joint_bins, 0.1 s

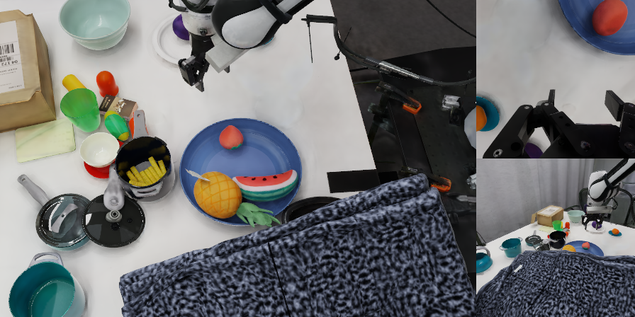R joints -4 26 -8 -109 5 134 37, 612 -122 102, -3 1 -100, 78 63 -1, 70. Camera 606 569 943, -3 -50 -86, -100 8 -1

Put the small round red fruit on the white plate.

132 125 128 125 128 129 137 204
